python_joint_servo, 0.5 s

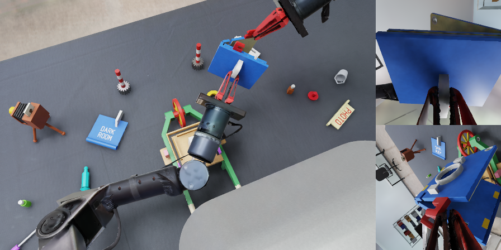R joints 48 123 -84 43 -59 64, 483 -228 342, 9 78 -62, -53 -49 -69, 0. L joints -6 169 -68 -42 -52 -81, 442 -151 278, 67 -71 22, 68 70 19, 10. Camera 169 79 783, 37 -16 -91, -40 -92 0
right.servo_j([0.842, 2.152, -1.466, 0.742, -1.031, 1.124])
right.gripper.move(0.000)
left.servo_j([-0.096, 2.947, -1.193, -0.730, -0.912, -1.408])
left.gripper.move(0.010)

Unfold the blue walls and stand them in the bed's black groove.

right.servo_j([0.843, 2.305, -1.702, 0.788, -1.089, 1.057])
left.servo_j([-0.096, 2.948, -1.194, -0.731, -0.912, -1.399])
left.gripper.move(0.000)
